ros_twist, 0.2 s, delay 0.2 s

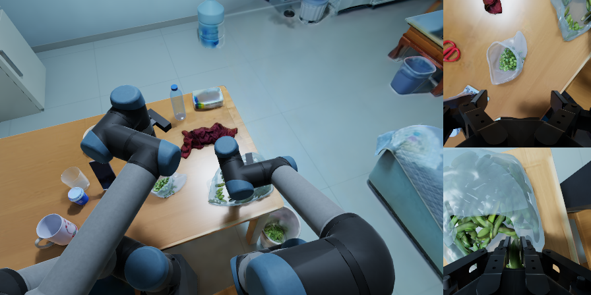R 306 -76 101, 0 -18 -98, -100 -1 1, 14. L 328 226 299, -2 2 -100, -68 -73 0, 85. Camera -116 11 1027, 55 -3 -84, -6 -100 0

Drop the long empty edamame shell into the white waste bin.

right_twist: {linear: {x: -0.009, y: -0.277, z: 0.006}, angular: {x: 0.16, y: 0.02, z: 0.33}}
right_gripper: {position: 0.014}
left_twist: {linear: {x: 0.000, y: 0.000, z: 0.000}, angular: {x: 0.00, y: 0.00, z: 0.00}}
left_gripper: {position: 0.085}
